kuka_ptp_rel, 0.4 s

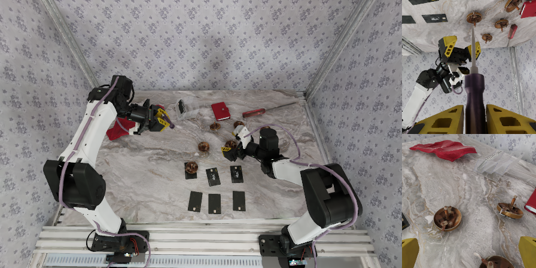R joints 15 95 39 31 -38 -18, 376 -98 110, 53 77 -35, 83 -56 2, 83. L joints -5 101 99 -71 55 -108, 359 142 264, 12 -82 -56, 99 11 6, 17. Camera -82 12 868, 54 1 -84, 3 -100 1

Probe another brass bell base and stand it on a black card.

R: PTP_REL {A1 -4.50, A2 1.53, A3 0.25, A4 -0.01, A5 -1.97, A6 -1.26}
R: GRIP(84.9)
L: GRIP(0.0)
